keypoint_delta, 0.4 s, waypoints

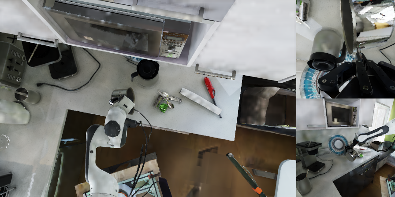R -133 1230 178, 4 85 53, -100 4 1, 5. Camera 1467, 0 99 14, 100 0 0

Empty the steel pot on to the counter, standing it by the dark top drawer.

R419495503551476510563488509
